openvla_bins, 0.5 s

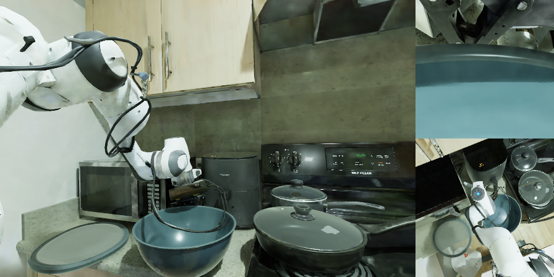R -61 333 800, 19 97 12, 96 -21 18, 68. Camera 359, -3 -100 2

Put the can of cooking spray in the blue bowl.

129 134 128 127 128 128 197
